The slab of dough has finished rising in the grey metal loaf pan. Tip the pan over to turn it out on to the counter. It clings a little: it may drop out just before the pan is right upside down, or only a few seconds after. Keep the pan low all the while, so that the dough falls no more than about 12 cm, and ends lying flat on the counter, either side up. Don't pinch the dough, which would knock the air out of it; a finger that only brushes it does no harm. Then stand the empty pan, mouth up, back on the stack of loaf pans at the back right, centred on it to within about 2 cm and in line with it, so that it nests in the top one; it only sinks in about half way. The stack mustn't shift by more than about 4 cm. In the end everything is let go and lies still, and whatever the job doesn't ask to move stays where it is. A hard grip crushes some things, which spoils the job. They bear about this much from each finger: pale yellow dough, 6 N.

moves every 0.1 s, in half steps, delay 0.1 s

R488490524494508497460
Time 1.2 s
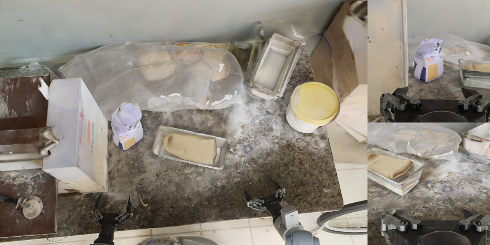C567 R566796317472559576594501534103e578749169 L435793308510525596600499490104e432743150

R473480548489514496460
R454462565490512496460e674454599
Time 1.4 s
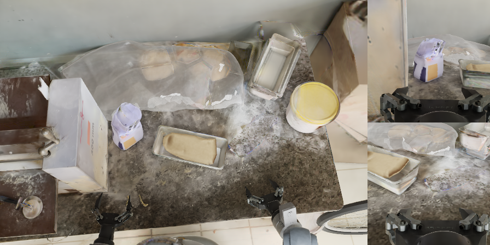C567 R566796319477562575596501529084e581750172 L435793308510525596600499490104e432743150

R467478537492506497460e653428577
R463492528489506494460e646428608
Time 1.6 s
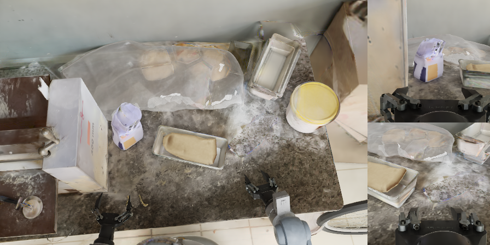C567 R563792326480564575597501525056e596747181 L435793308510525596600499490104e432743150

R453488539487510494470
R443480547489510494486
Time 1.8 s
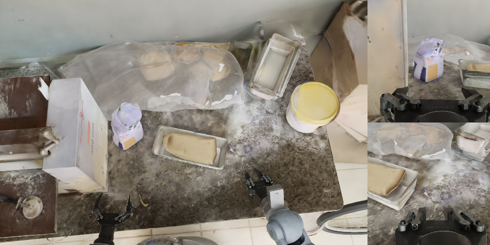C567 R560792329485568572598501520029e609741193 L435793308510525596600499490104e432743150

R462482532494506497495e558486622
R460484532496506497500e543488629
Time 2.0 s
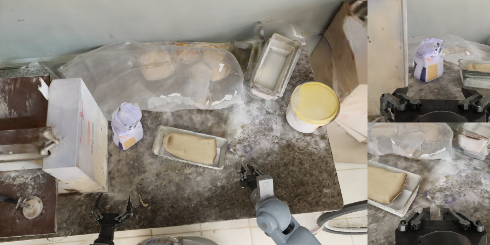C567 R555790333488571570599500516020e618740209 L435793308510525596600499490104e432743150

R449490536490510496500
R439482546491510494500
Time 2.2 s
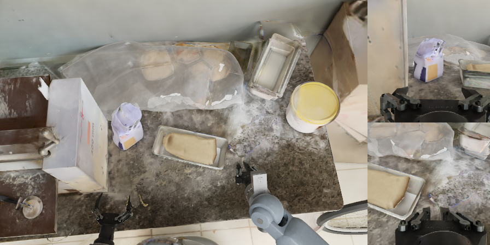C567 R551790335492573567599500513019e621741222 L435793308510525596600499490104e432743150

R459484536496506497500e487536613
R451486534498504500500e470544604
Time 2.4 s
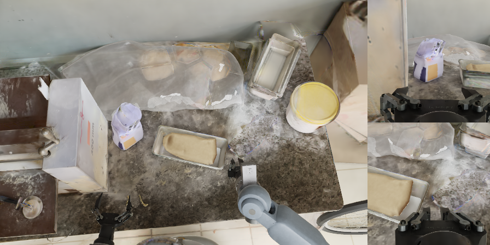C567 R546788339495576565600499509019e620747237 L435793308510525596600499490104e432743150

R450494532493510495500
R430490541490510498500
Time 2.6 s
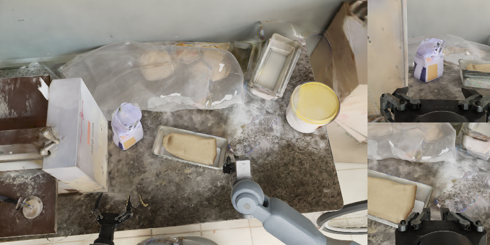C567 R542788341499577564600497506019e617751248 L435793308510525596600499490104e432743150

R454490529494506499500e521384652
R476488534497510491500e515334661
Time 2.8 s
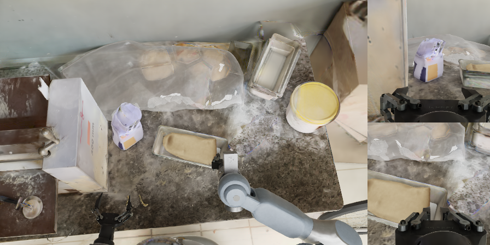C567 R533788343498579561600499504019e613750263 L435793308510525596600499490104e432743150

R455492535495510493500
R440490540493512493500e437338668
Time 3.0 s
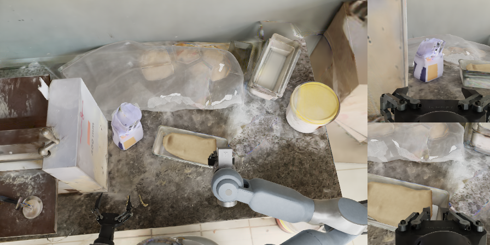C567 R530788345501581559600498501019e614734278 L435793308510525596600499490104e432743150

R466488535497508493500e449382609
R467486537499506494500e441414581
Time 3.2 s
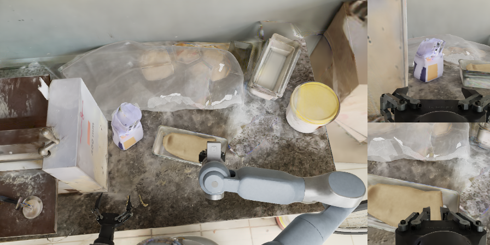C567 R524787348504583556600496497019e608721293 L435793308510525596600499490104e432743150

R449500526495510495500
R433496533495510495500
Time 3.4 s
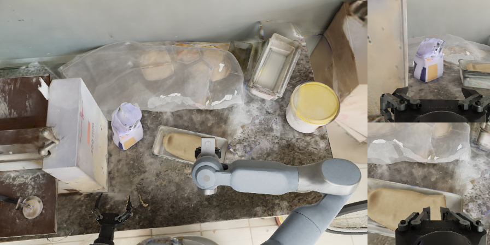C567 R520787350507584554600495495019e602713301 L435793308510525596600499490104e432743150

R463498524496506497500
R463498524498508498500e443460539
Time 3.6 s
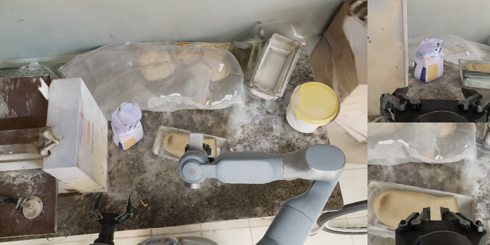C567 R513787352510585552599493492019e593708308 L435793308510525596600499490104e432743150

R446506519494510497500e419456547
R430498529494508497500
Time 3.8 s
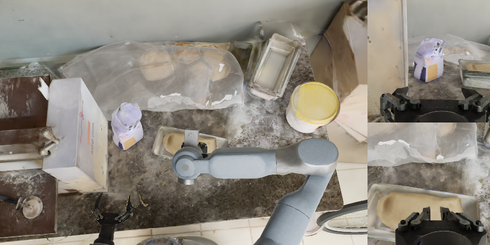C567 R509788353512586550599493489019e587705312 L435793308510525596600499490104e432743150

R462498522496506497500
R460502518498506498500e441468522
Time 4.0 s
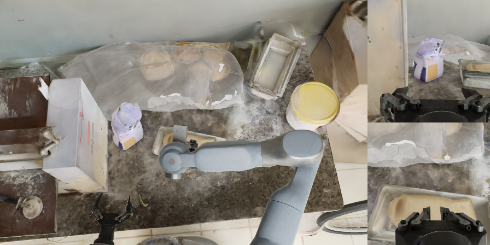C567 R503788356514586548599491488019e579702317 L435793308510525596600499490104e432743150

R445506515494508497500e420466527
R431502523496508497500
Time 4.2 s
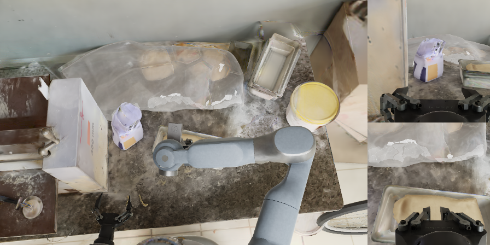C567 R498788356515587546599490486019e572700319 L435793308510525596600499490104e432743150

R462502520498508500500
R459508513496506499500
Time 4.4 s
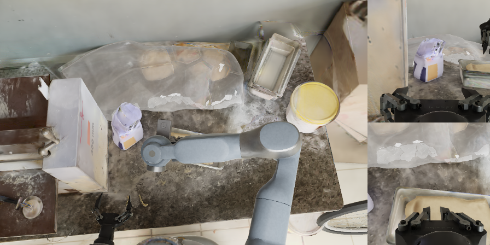C567 R492788358517588545598489484019e565699321 L435793308510525596600499490104e432743150

R443512511494506497500e427498514
R431512510494506497500e419502512
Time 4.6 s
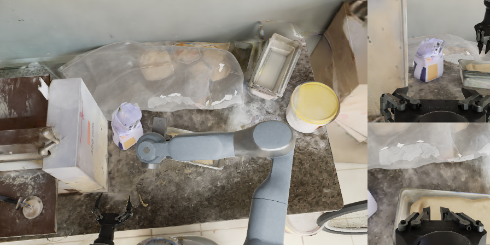C567 R485790359519589542598488482019e557699323 L435793308510525596600499490104e432743150

R459504515498506500500
R470506511
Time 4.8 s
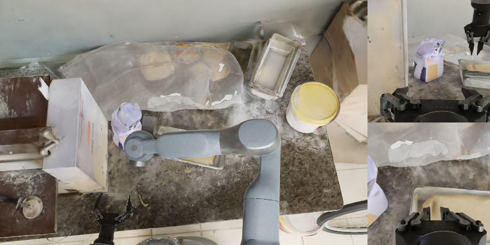C567 R481790360519589542597488481019e552700324 L435793308510525596600499490104e432743150

R467508504498504500500
R465510500
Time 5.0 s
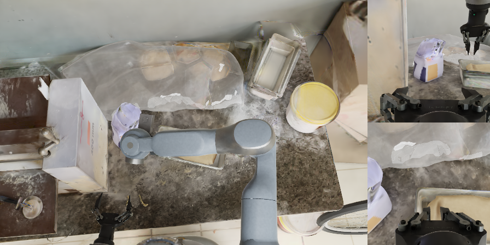C567 R478791361520589541597488479019e548700324 L435793308510525596600499490104e432743150

R475506504498504498500
R481506503
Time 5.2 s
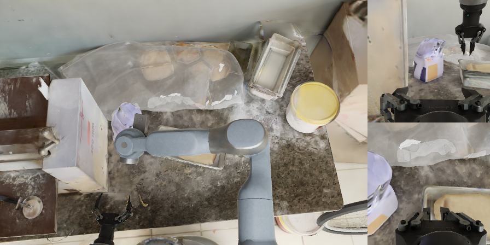C567 R474792361520589540597487479019e544701324 L435793308510525596600499490104e432743150

R485504506
R489502504
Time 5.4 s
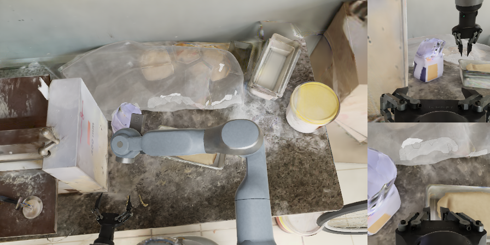C567 R472792361521589540597487478019e541701324 L435793308510525596600499490104e432743150

R489504502498502500500
R490506500
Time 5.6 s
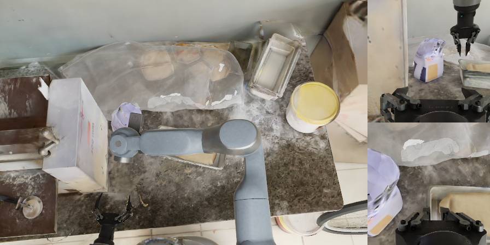C567 R471792361521589540597487478019e540701324 L435793308510525596600499490104e432743150

R490504500
R490504500
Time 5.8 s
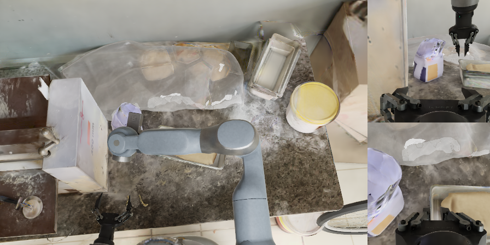C567 R470793362521589539597487477019e539701324 L435793308510525596600499490104e432743150

R494502499
hold
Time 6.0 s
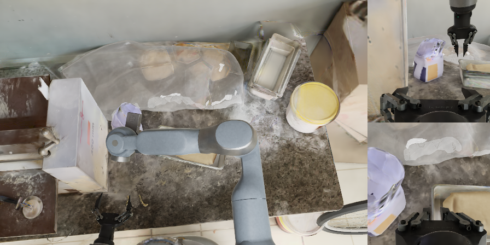C567 R469793362521589539597487477019e538701324 L435793308510525596600499490104e432743150

hold
hold
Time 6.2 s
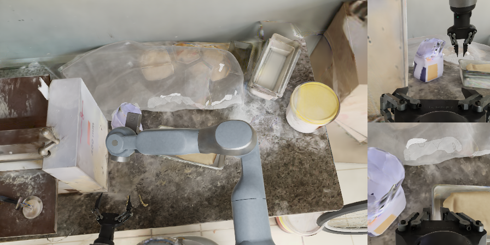C567 R469793362522589539596487477019e537702324 L435793308510525596600499490104e432743150

R500522498492502497500
R503540496487502496500
R506534501490502496500
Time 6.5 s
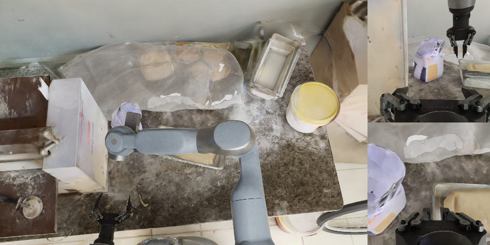C567 R468795361523591536596485478019e537703324 L435793308510525596600499490104e432743150

R506528503494502499500
R502526500
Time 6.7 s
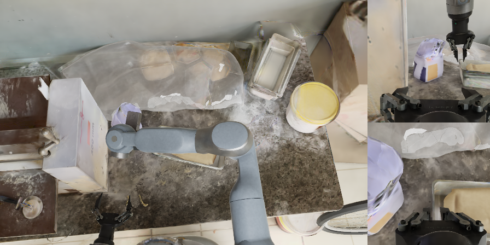C567 R469798361524591533596483477019e536705324 L435793308510525596600499490104e432743150

R504526499
R502518500498500500500e502526500
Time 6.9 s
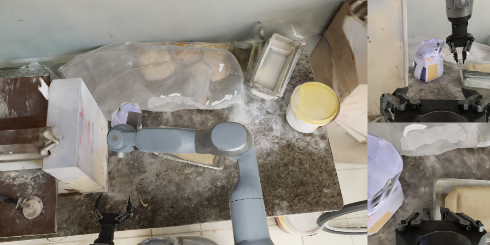C567 R469801361524592532596483477019e536707324 L435793308510525596600499490104e432743150

R502514502e502526498
R502514500
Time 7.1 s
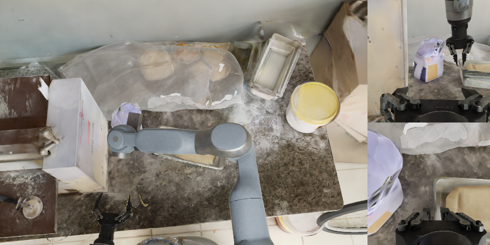C567 R469803361524592532596483478019e536709324 L435793308510525596600499490104e432743150

R504512501
R504512503
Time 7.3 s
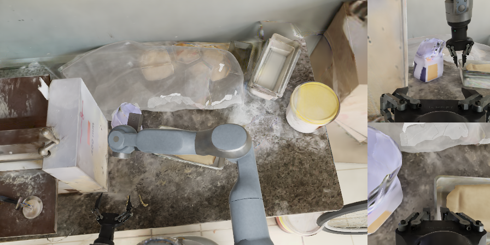C567 R469804361524592531596483478019e536710324 L435793308510525596600499490104e432743150

R504514503
R504510503
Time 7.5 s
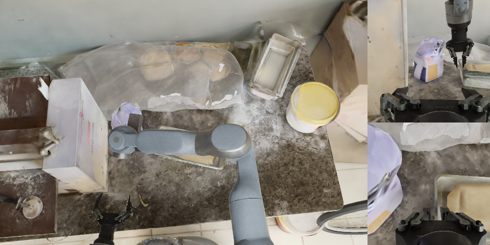C567 R469805361524592531596483478019e536711324 L435793308510525596600499490104e432743150

R502504502500500500480e502514498
R502500502500500500480e502512498
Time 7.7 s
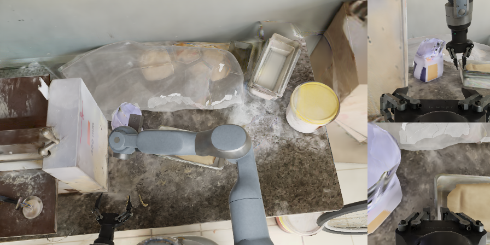C567 R470806361524592531596483478015e536712324 L435793308510525596600499490104e432743150

R502502500500502500489
R500502502500502500495
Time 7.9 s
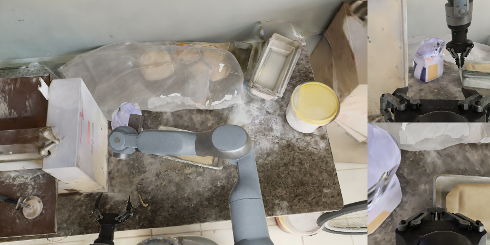C567 R470806361524592531596482478005e536712324 L435793308510525596600499490104e432743150

R500502502500500500495
R500500500500500500495
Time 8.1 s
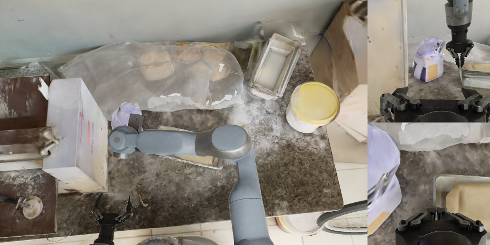C567 R470806361524592531596482477006e536712324 L435793308510525596600499490104e432743150

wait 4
R506472499501500506495
R514444498504498513495
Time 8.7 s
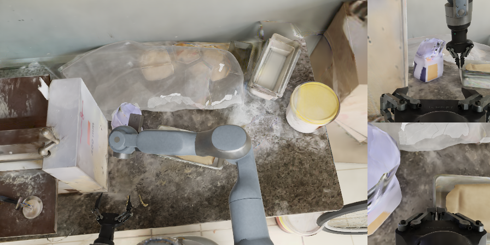C567 R470805360523592531596484478006e539711324 L435793308510525596600499490104e432743150

R522420500508500526495
R523412494508498534495
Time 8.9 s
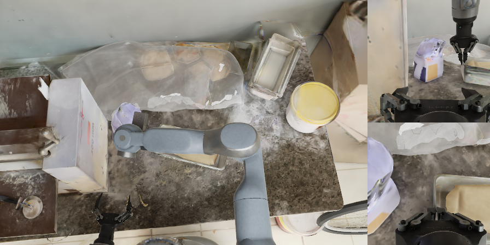C567 R472800361518593532597489477005e545709324 L435793308510525596600499490104e432743150

R526410490510498536495e631490482
R523412486510498536495e624500473
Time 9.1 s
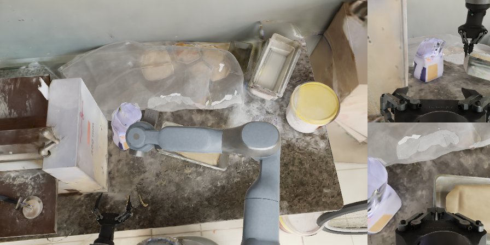C567 R475791361506593535597502477005e557706323 L435793308510525596600499490104e432743150

R517416483510498536496
R515418482510498536496
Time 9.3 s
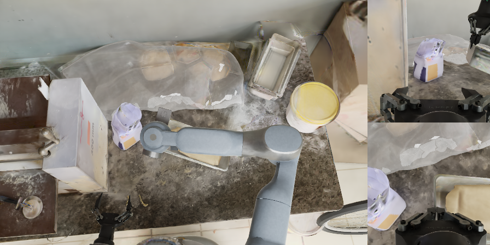C567 R478783359494592538596515477005e570706320 L435793308510525596600499490104e432743150

R513418482510496536496
R513420482510496536496
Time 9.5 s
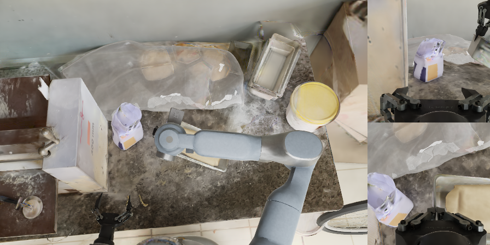C567 R480775358482589541593529478005e581706315 L435793308510525596600499490104e432743150

R514428478508496536496e591542441
R512432478508496536496e584554435
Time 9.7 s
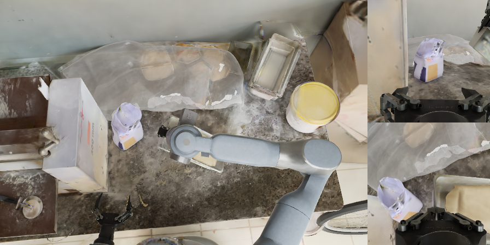C567 R481768356470585543589541480005e591708310 L435793308510525596600499490104e432743150

R512438480510494536496
R512440480510494536496
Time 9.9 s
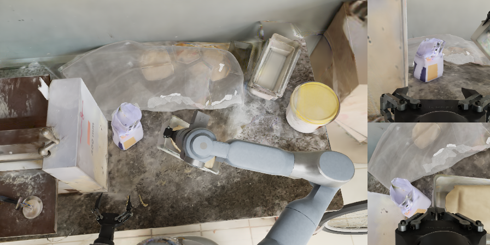C567 R482762354458579544583553483005e600713303 L435793308510525596600499490104e432743150

R514448478508494534496e569542419
R514454478508494534496e561546415
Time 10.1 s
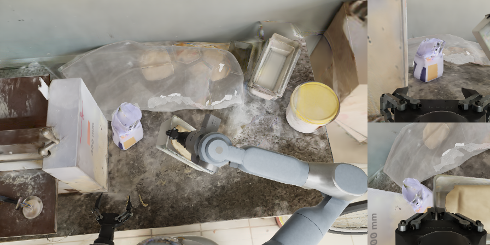C567 R483757352447572545575564486005e608716294 L435793308510525596600499490104e432743150

R514464478508496536496
R516470478508496536496
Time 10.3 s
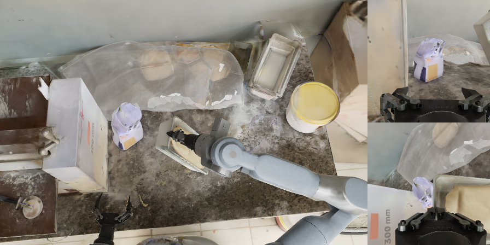C567 R484753349437563546567574489005e614720285 L435793308510525596600499490104e432743150

R516478476508494536496
R518482477506494536496
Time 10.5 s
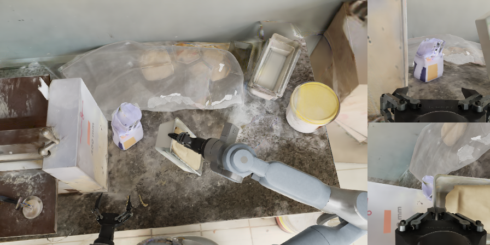C567 R485751347429553546556583492005e620720275 L435793308510525596600499490104e432743150

R522484477504494533496e533492412
R524482478506496534496e528488422
